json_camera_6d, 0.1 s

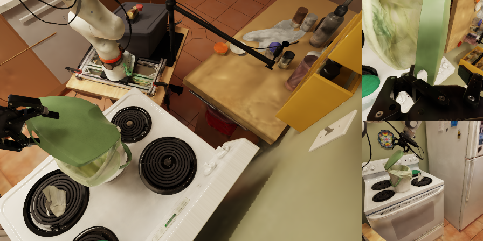R -342 24 521, 66 20 73, 56 -77 -30, 88. Camera 826, 1 -45 -89
{"arm": {"position": [-0.342, 0.024, 0.521], "rotation": [-0.501, -0.603, 0.620, 0.563, -0.772, -0.296], "gripper": 0.088}}

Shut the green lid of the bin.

{"arm": {"position": [-0.362, 0.049, 0.531], "rotation": [-0.443, -0.630, 0.638, 0.487, -0.766, -0.419], "gripper": 0.088}}
